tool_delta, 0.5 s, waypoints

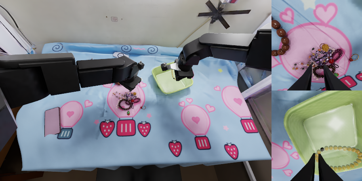R 218 509 356, -2 100 -2, -1 2 100, 6. L -31 534 315, 1 100 -1, 78 -1 -62, 22. Base. Camera 599, 0 87 49, 100 0 0

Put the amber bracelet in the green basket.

R493505499500500501494 L513510507501502502499 B500500500
